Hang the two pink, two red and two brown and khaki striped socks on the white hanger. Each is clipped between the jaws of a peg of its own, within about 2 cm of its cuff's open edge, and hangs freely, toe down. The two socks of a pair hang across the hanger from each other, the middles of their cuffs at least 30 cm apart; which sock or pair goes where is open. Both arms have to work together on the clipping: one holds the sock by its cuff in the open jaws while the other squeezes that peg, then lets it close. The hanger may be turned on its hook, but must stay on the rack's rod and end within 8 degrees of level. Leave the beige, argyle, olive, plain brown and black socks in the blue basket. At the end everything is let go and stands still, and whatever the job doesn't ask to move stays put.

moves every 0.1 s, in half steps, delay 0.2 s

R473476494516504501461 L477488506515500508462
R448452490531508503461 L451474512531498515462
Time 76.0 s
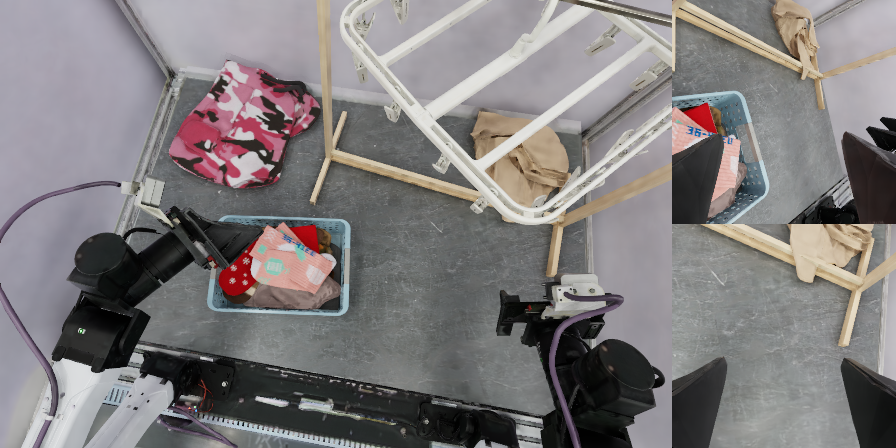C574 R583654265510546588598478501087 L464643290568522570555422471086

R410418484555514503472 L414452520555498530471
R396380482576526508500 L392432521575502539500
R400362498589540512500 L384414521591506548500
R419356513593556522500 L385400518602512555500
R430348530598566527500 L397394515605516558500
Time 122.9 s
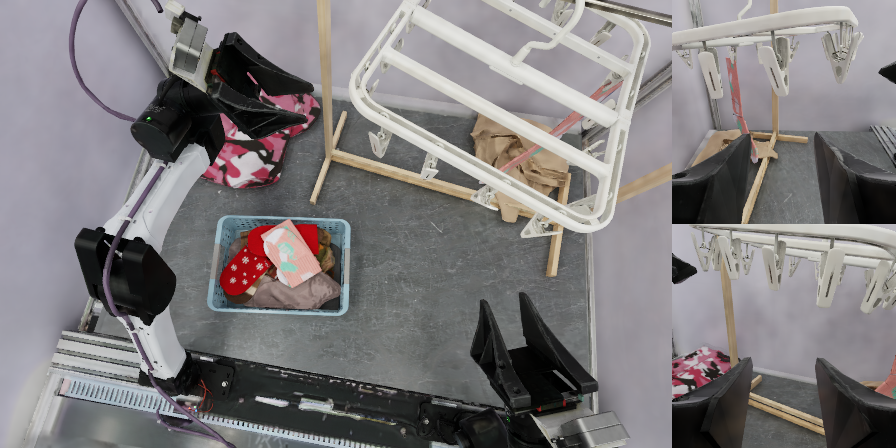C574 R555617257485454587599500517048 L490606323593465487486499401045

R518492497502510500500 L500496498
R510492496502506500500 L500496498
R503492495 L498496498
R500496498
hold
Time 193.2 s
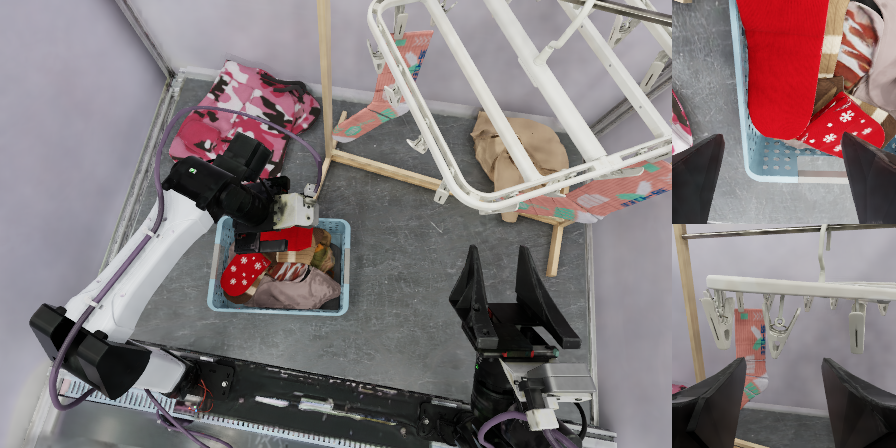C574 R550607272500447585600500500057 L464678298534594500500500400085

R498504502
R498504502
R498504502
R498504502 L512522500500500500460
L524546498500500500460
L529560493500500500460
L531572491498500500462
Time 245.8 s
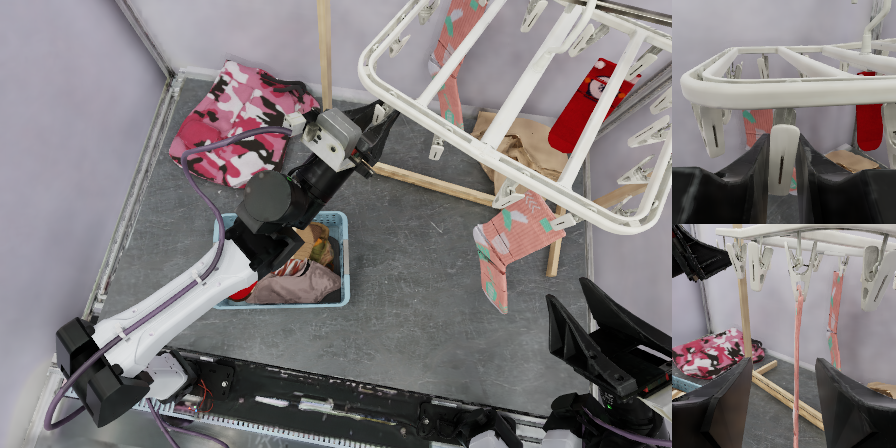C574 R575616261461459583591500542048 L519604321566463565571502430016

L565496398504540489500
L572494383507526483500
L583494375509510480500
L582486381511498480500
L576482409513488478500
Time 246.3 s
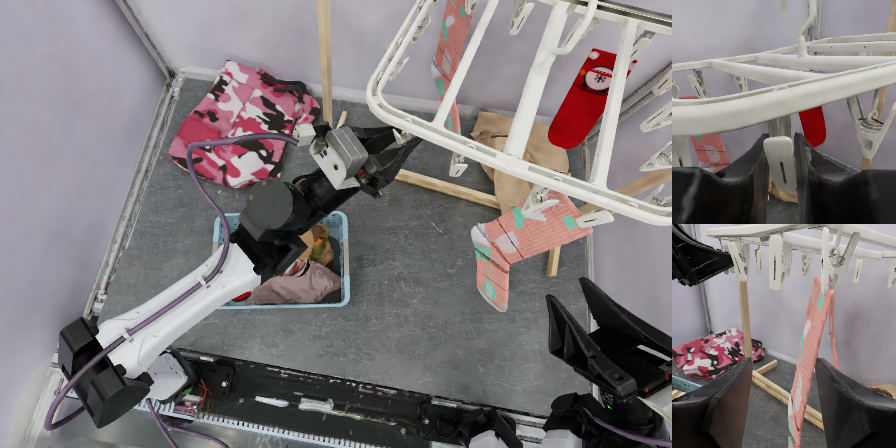C574 R575616261461459583591500543048 L529604308578460548553501415016

L575492435511480478500
L576500457507478481500
L573492464505480483500
L545480481504482485500
L522476497504484487500
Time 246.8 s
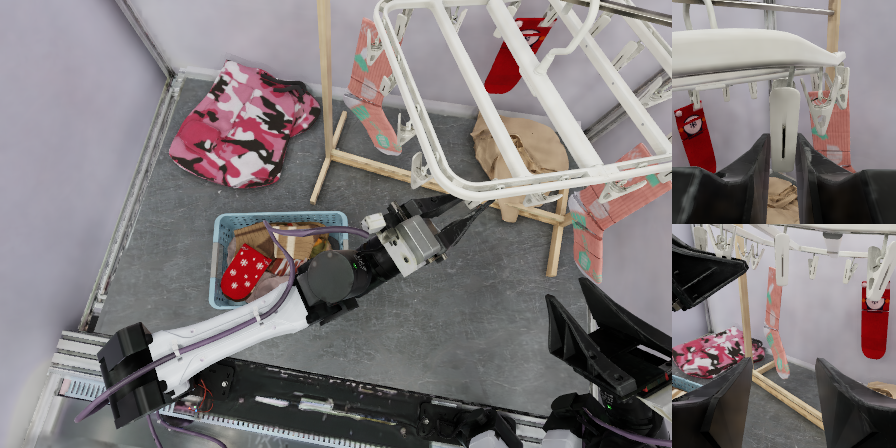C574 R575616261461459583590500543048 L549604288575450544551502414016

L499478508502486489500
L491484509501490492500
L491492509499492494512
L495498509497492496512
L497498505499494496509
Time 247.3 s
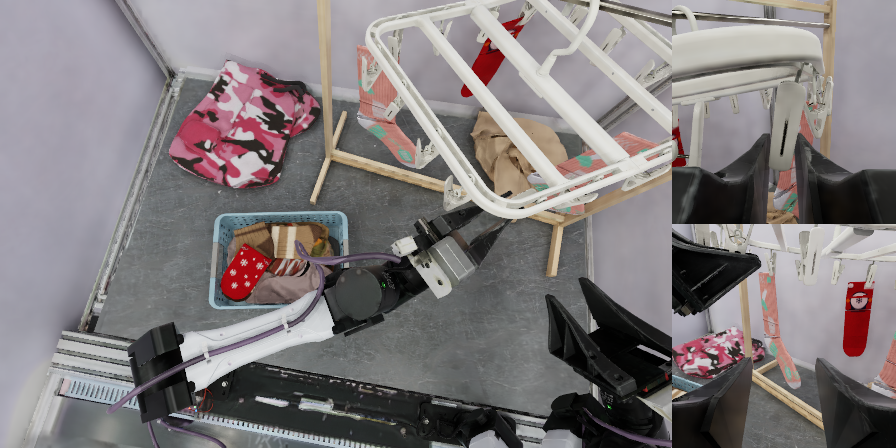C574 R575616261461459583590500543048 L554602286571446545555502417017

L497498505499494496500
L499498504
hold
L479512483
L456522465
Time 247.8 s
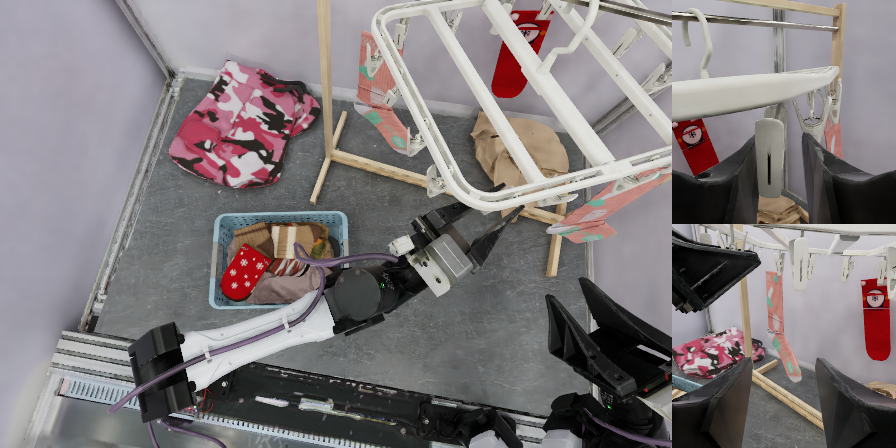C574 R575616261461459583590500543048 L553601287568445548558501419027

L433536446499502504500
L412522429496502503500
R474482516504494501510 L382506420489502508520
R450462532509486505510 L363506419482500517520
R425440551513480508507 L352544447465496536540
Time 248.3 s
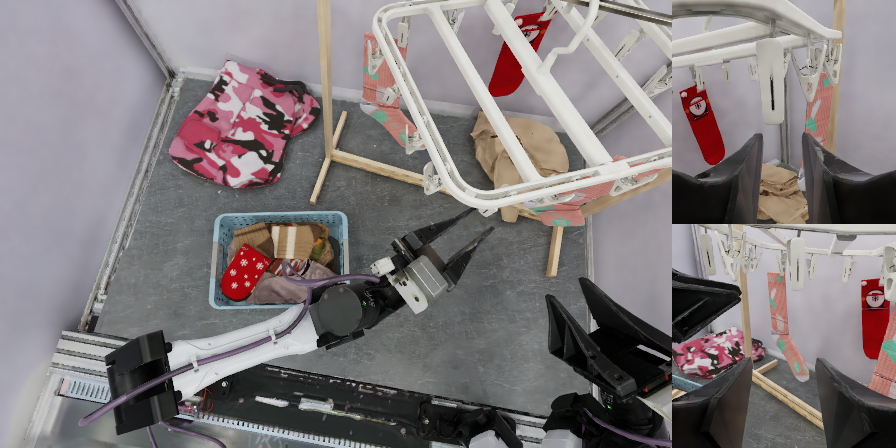C574 R575616261461460583590500543049 L546611281571451550559502419030

R423416561520484513500 L357588478449492551540
R441414562520494513500 L368642509434490567532
R462430565515500516500 L378690522426490579511
R494456554508510513500 L379720528419488588500
R512470537506512509500 L372734521415490591500
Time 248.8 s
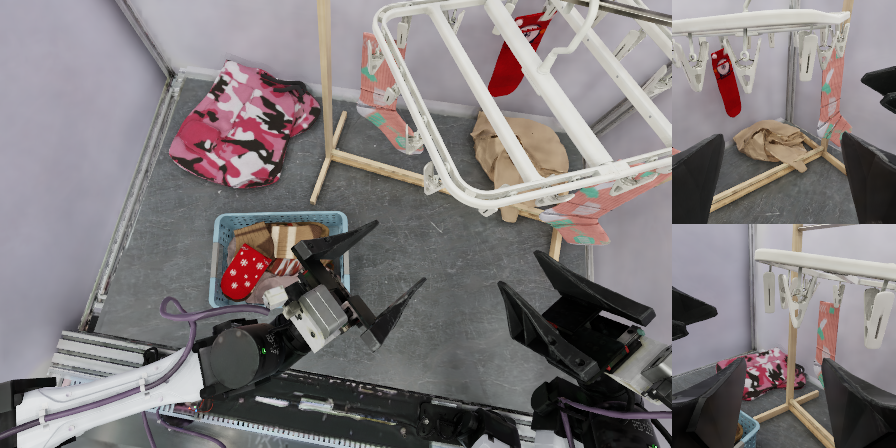C574 R556607267445452568579498562057 L517610273575471559561496421085

R517476516505512505500 L364728510413492589500
R513474504507510503500 L356704499414494583500
R508470499508508501500 L352680489415494574500
R506470497508506501500 L351668479414494571500
R504474497508504501500 L352666473414494569500
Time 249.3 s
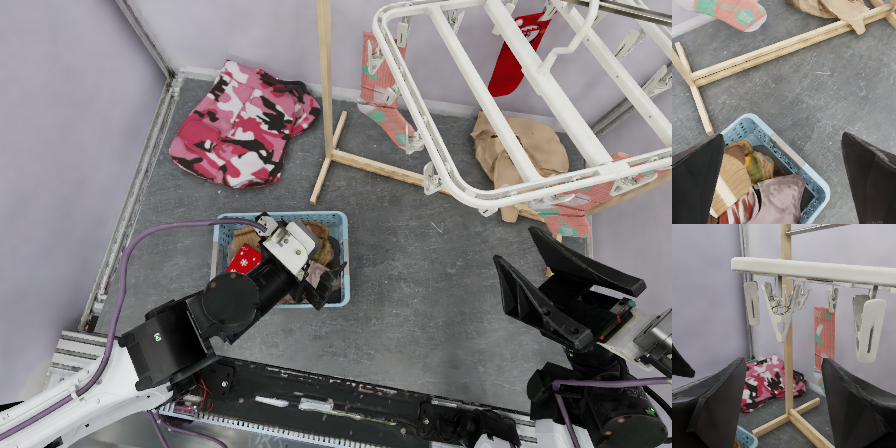C574 R556606273449451571580503559057 L493642282565534568573496432085

R502484498506502501500 L354666471412494569500
R500494500 L353658467414496569500
L355644467417498564500
L379610465431500552500
L403582463446502539500
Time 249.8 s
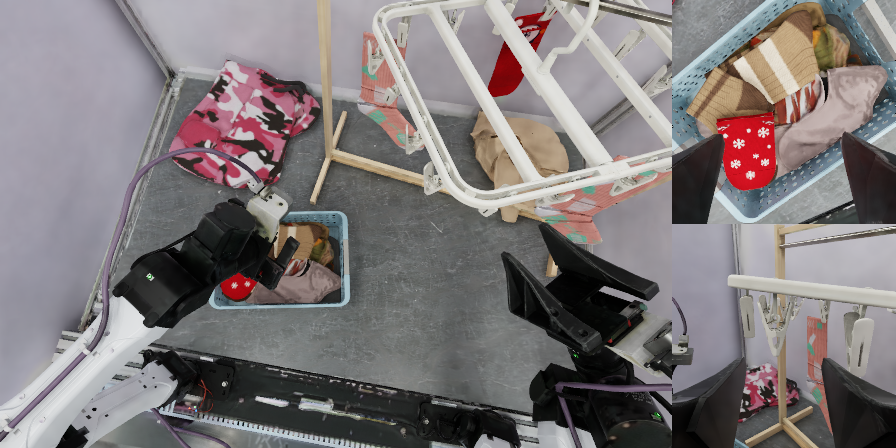C574 R557603273452448571582501557057 L466670286533583545582499443085

L443542463465506522500
L471516468479506509500
L485504472486504504500
L490500475488502502500
L492500475488502502500
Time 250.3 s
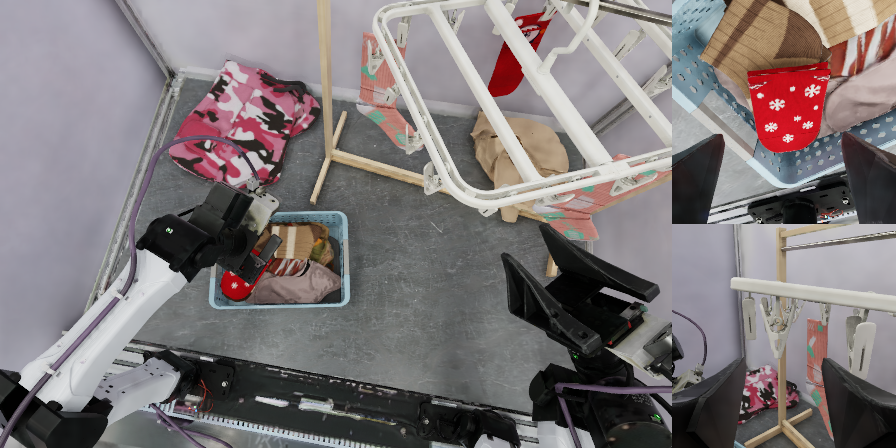C574 R557602273451447570582500557057 L452683285514596524582503443085

L492500477490500500500
L493502479490500500500
L495502485492500499500
L496502490
L499502494
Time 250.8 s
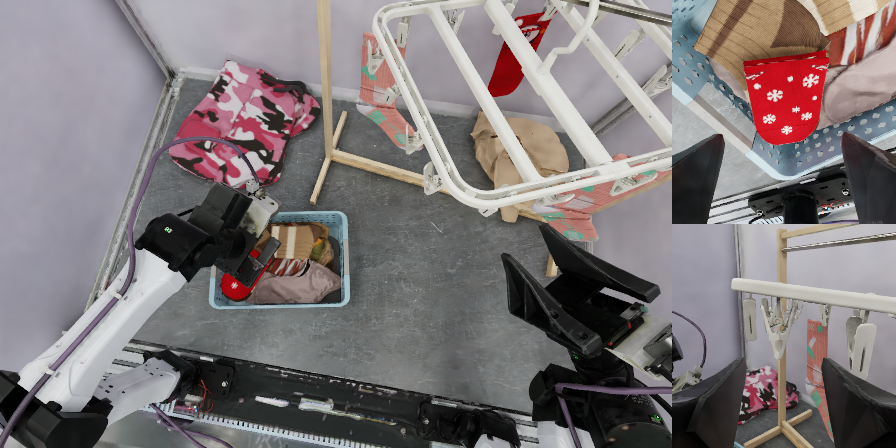C574 R557602273451447570582500557057 L451683283513597521582501443085

hold
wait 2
L500510500505498505500
L502518500508496509500
L504528497510494515500
L504534497513492516500
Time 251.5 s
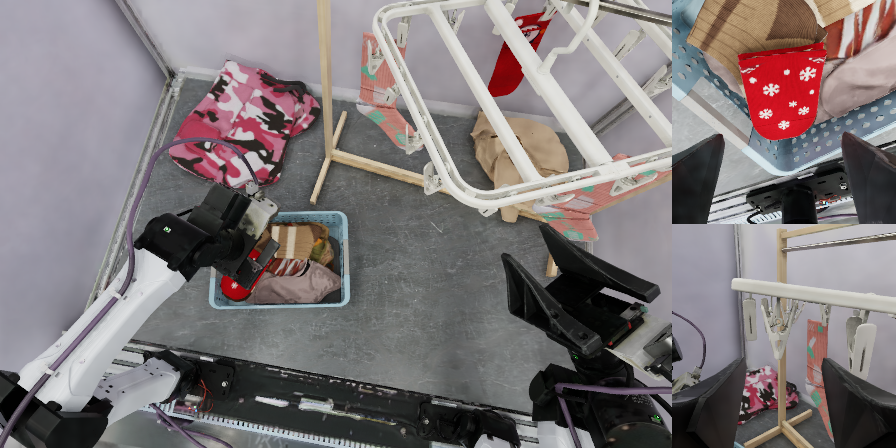C574 R557602273451447570582500557057 L451683281513597519582500442085

L504534499515490518500
L503534504519488517500
L501532506519488519500
L501534506519488519500
L496536511516490514500
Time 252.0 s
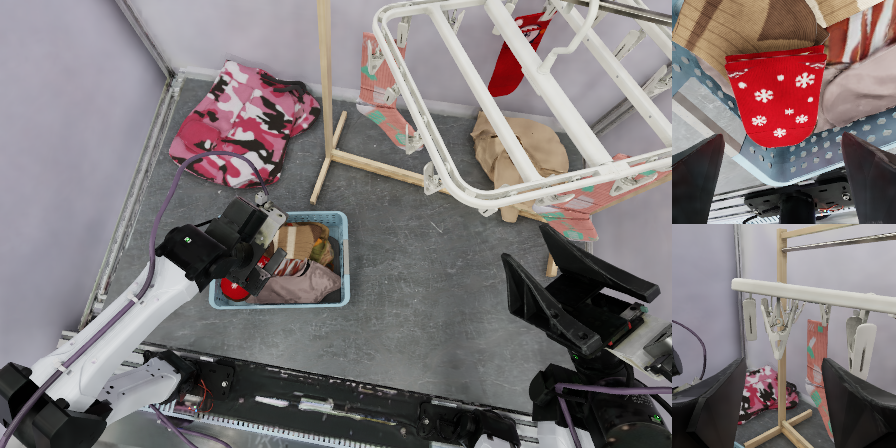C574 R557602273451447570582500557057 L452689279505597522582509443085

L490542512514490510500
L486546512511492506500
L488544512509492505500
L492532513509494505500
L496520515509494503500
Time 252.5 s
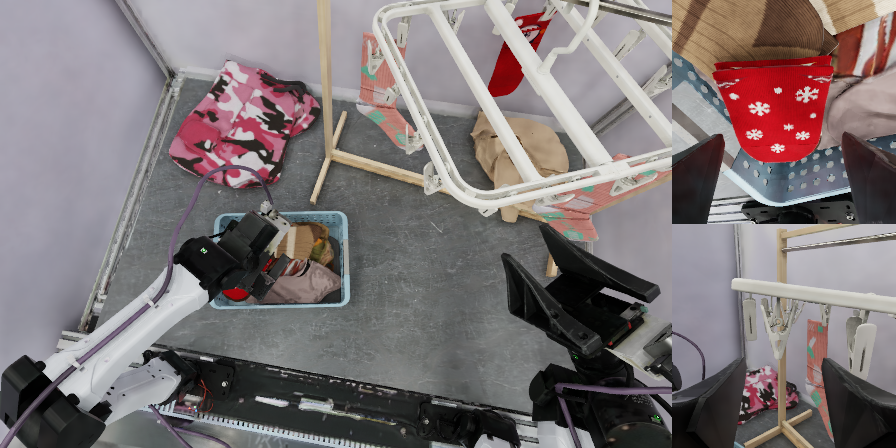C574 R557602273451447570582500557057 L451695279499597526582516445085

L494512515509494505500
L494512511507494505500
L491512508505494505500
L491512506503494506500
L490510504503496506500
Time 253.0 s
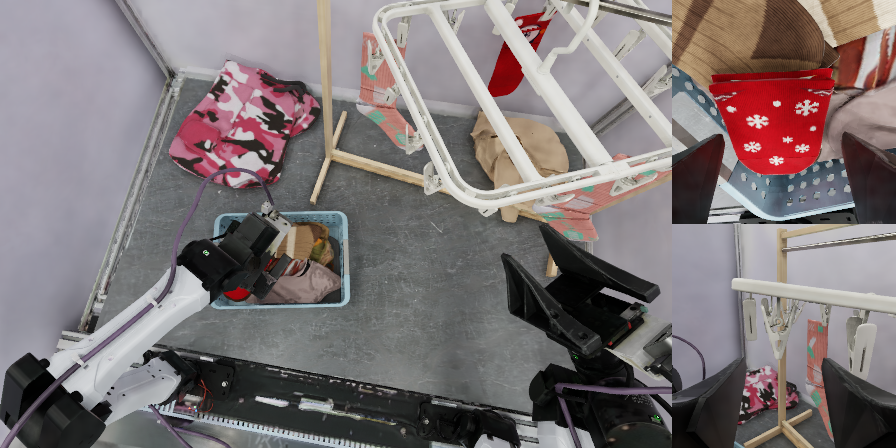C574 R557602273451447569582500557057 L452697280500596528582516446085

L494506503
L496502503
hold
hold
hold
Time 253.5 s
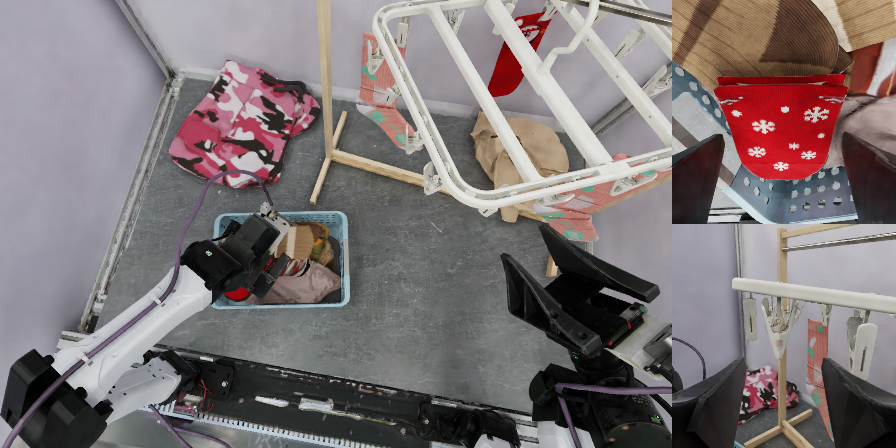C574 R557602273451447569582500558057 L450698280497595530583519448085

hold
L502502498500496500500
L502502498502490502500
L502502498502492502500
L500502500502494502500
L502502498500498502473
L502502498500500502473
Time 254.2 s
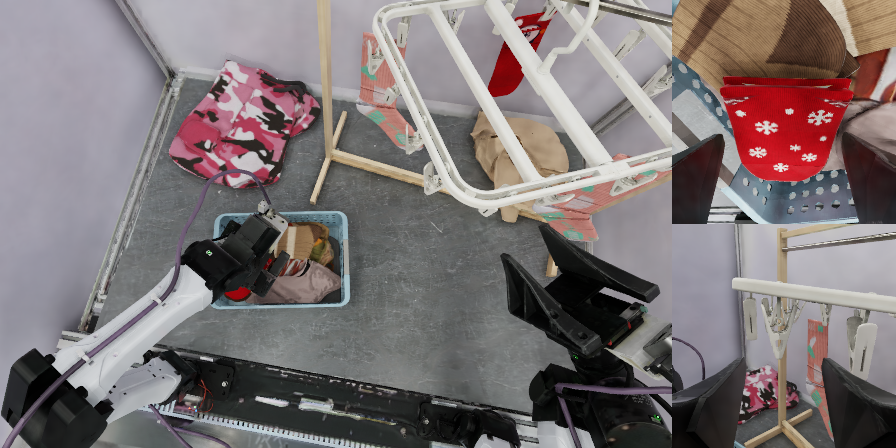C574 R557602273451447569582500558057 L450698281495595531585520452085

L504502497500500500479
L504502497500502500487
L504502497500502500487
L502502498500502500487
hold
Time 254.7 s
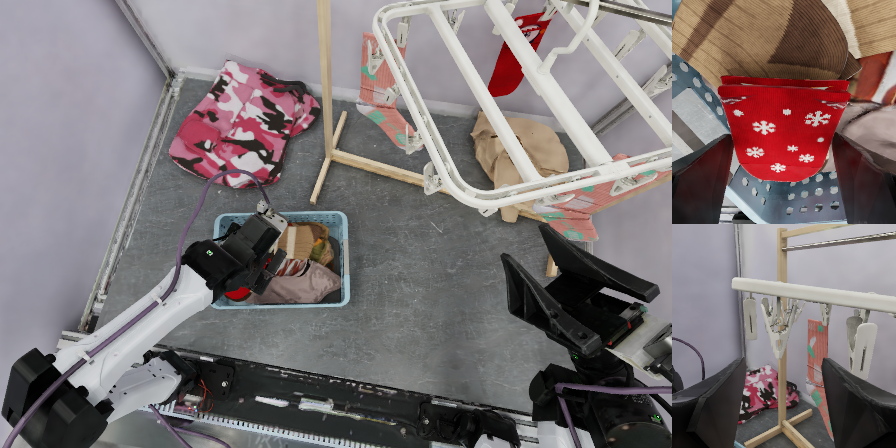C574 R557602273451447570582500558057 L450699281495595531586520453071

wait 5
L502470498
L502440498
L500398500503500493490
L501364506510498486490
L497336509516494475490
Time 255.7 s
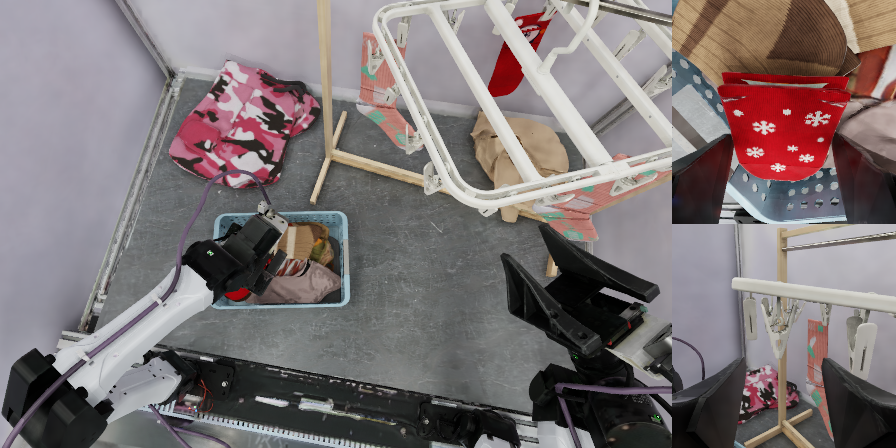C574 R557602273451447570582500558057 L450697280494595530585521452071

L490322504520492471490
L484318501519492467490
L481322497517492467490
L476328502515494467490
L471334509515494467490
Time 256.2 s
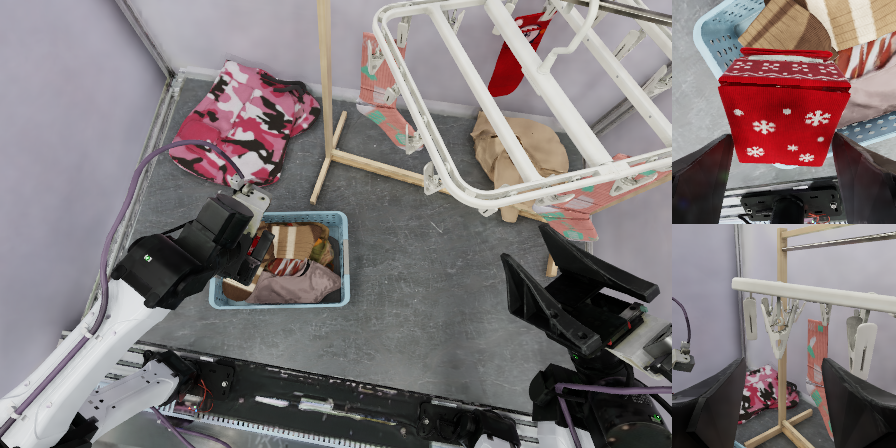C574 R557602273451447570582500558057 L451667284508590544589513457071

L446382543512502474490
L425430573507510483490
L411486601501518492490
L415506615501526494490
L425504624507532493490
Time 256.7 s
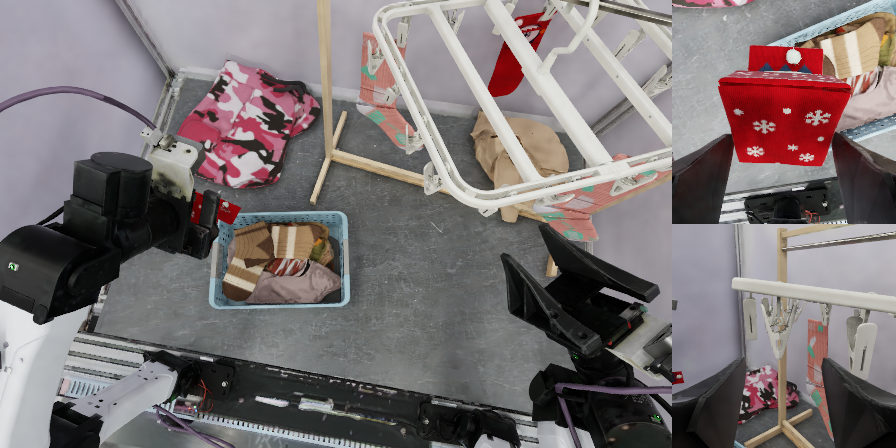C574 R557602273451447570582500558057 L440643293518582554594502466071

L426492631517534491490
L431502627521534493490
L434520616521530493490
L461512575519526495490
L485490547519520495490
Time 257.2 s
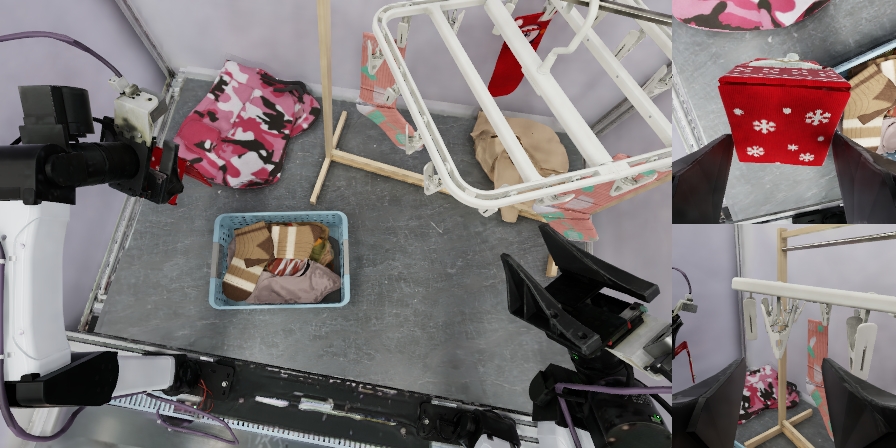C574 R557602273451447570582500558057 L422651315523585548591498459071

L504470526520516497490
L509464517517512495490
L506466515515508495490
L506466513515508495490
L504470512514506496490
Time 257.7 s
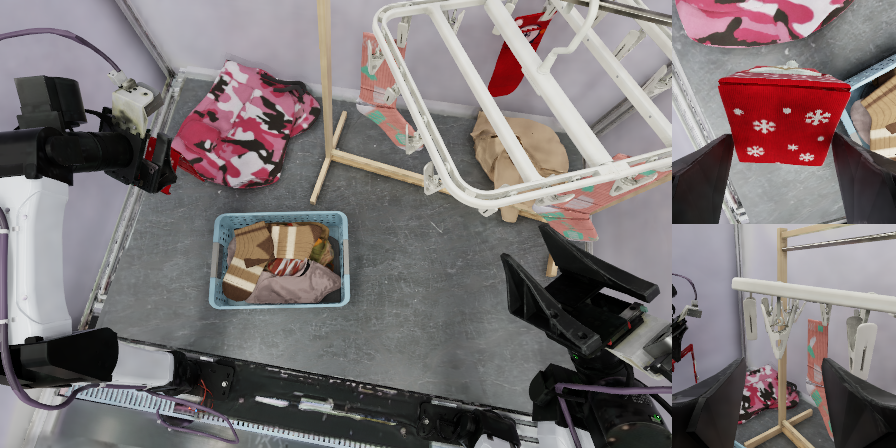C574 R557602273451447570582500558057 L417655321527584548588498453071

L503476508510504496490
L500484502506502499490
L498490500
L496496499
L495498497
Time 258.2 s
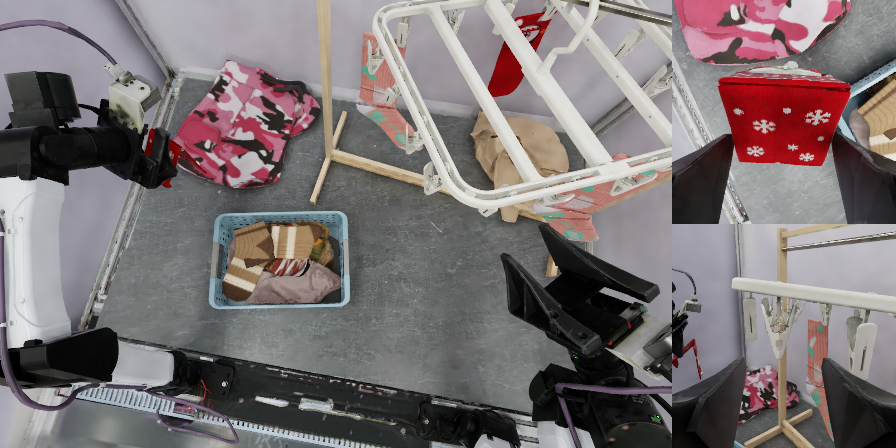C574 R557602273451447570582500558057 L419652323531580551586499450071

L495498497
L497498496
hold
hold
hold
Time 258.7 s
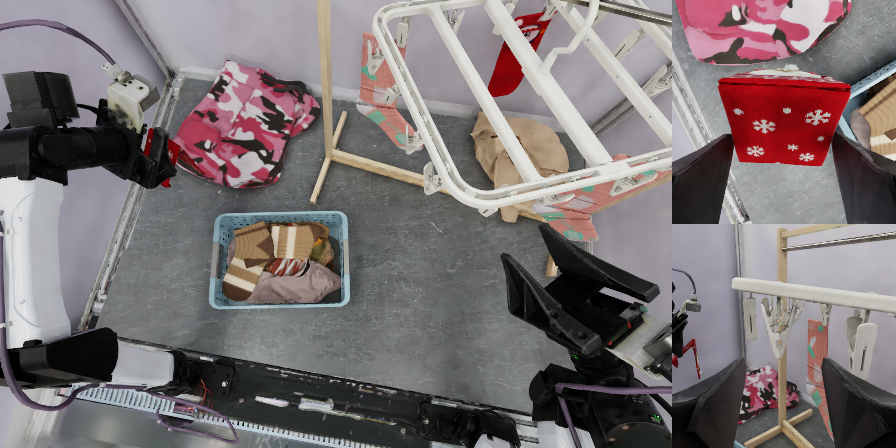C574 R557602273451447570582500558057 L418651323530580552586500450071

hold
L498504500
L498504500
L498536498
L496566499496498501490
L495604497
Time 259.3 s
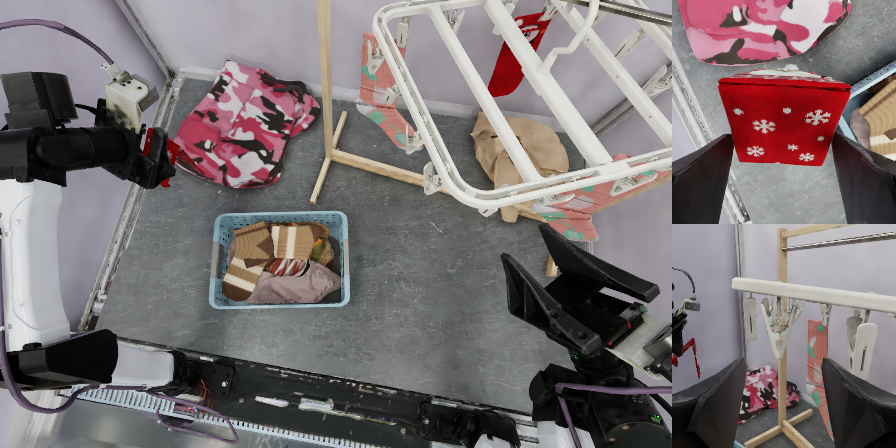C574 R557602273451447570582500558057 L418651323530580552586500450071

L492620503496498503490
L490626512
L486622516503500506490
L480616511505500507490
L477612506507500507490
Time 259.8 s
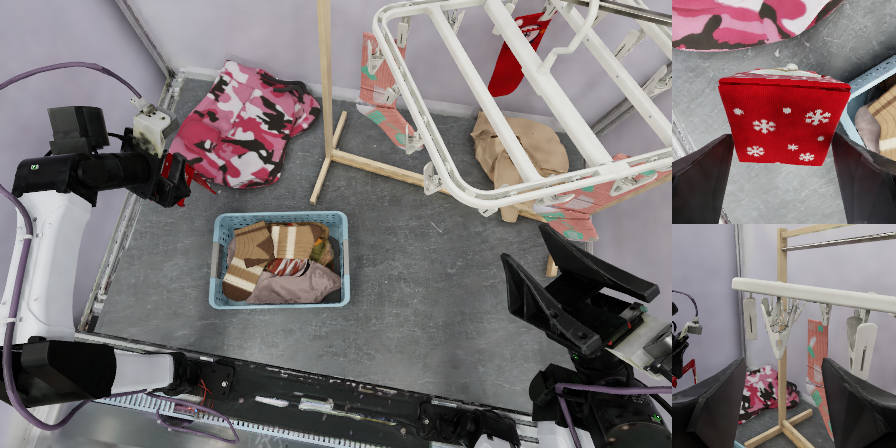C574 R557602273451447570582500558057 L419671320531583547587496450071

L459594472507500507490
L446574440507500505490
L434550415509500505490
L434538405507504505490
L441548400499508506490
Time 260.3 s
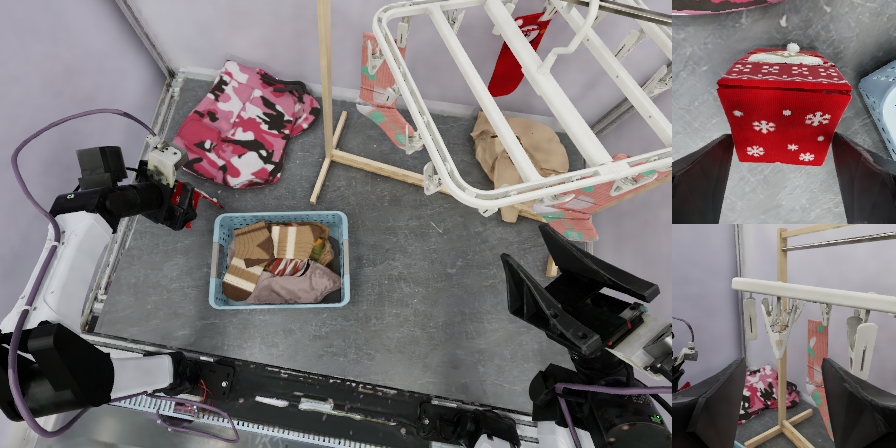C574 R557602273451447570582500558057 L412691313528584546588497452071

L451558396489510506490
L454570390481512507490
L455576384475512508490
L456578375469512509490
L457578371467510509490
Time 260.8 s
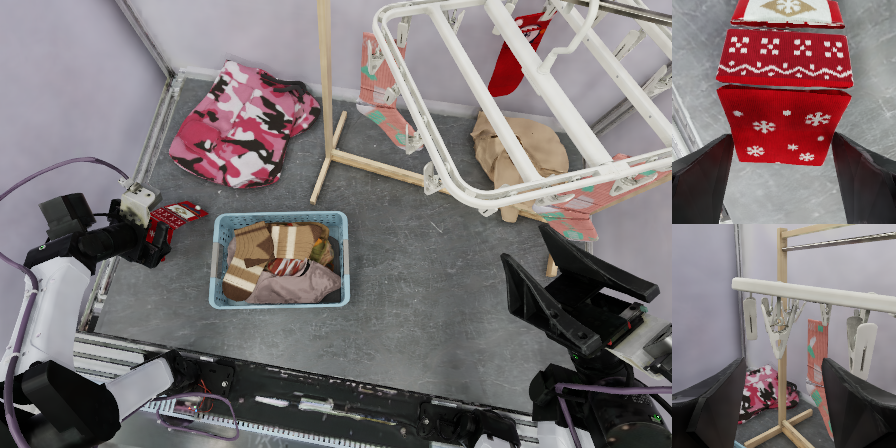C574 R557602273451447570582500558057 L398698295521586547589503454071

L463570384467510509490
L473562395469510507490
L490544427476510504490
L504532449482510501490
L512526464483508497515
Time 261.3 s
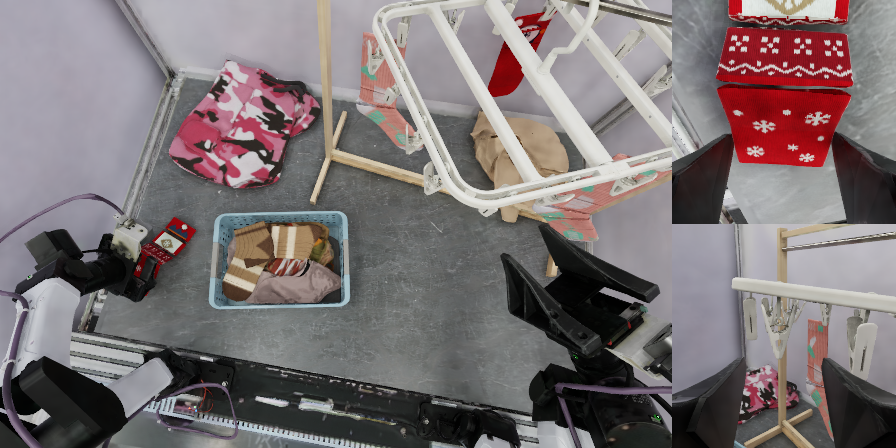C574 R557602273451447570582500558057 L387708278515592536588504453071

L517522469485506494515
L517522469485504494514
L518520471487502492500
L516520473487502494500
L515516479489500494500
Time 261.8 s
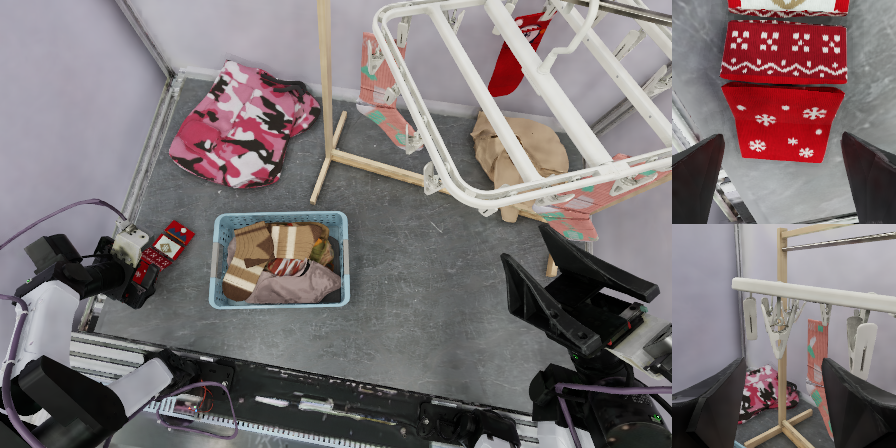C574 R557602273451447570582500558057 L386709276514593534587505451085

L510512486493500495500
L505484491
L501456496
L498432500
L491408509
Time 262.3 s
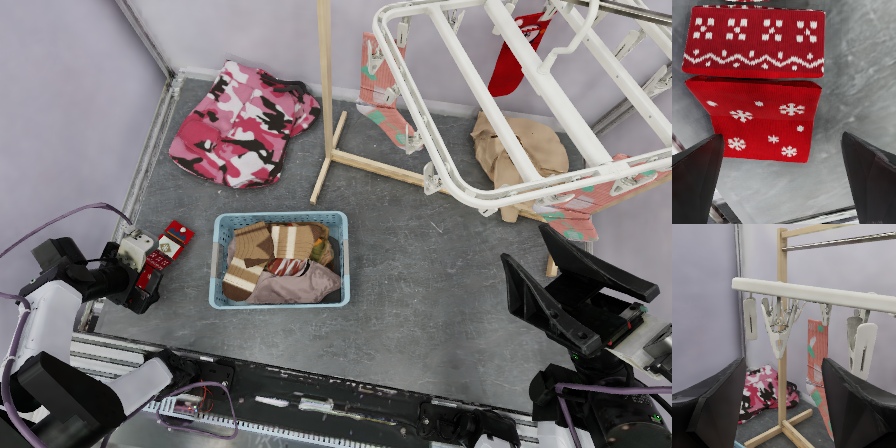C574 R557602273451447570582500558057 L389711272518594528586499450085

L504414538511498502500
L525432557512498498500
L550460587515498494500
L567478617518498489500
L569486637524494488500
